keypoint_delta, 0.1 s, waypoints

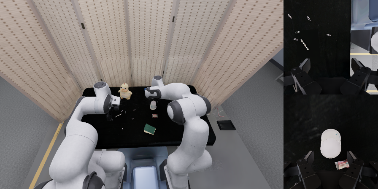R 135 976 709, -1 100 0, 94 1 -34, 70. L -224 792 442, 1 100 -1, 1 -1 -100, 85. Camera 1109, 1 78 63, 100 -1 0

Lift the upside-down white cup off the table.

R498505505497501500506500498
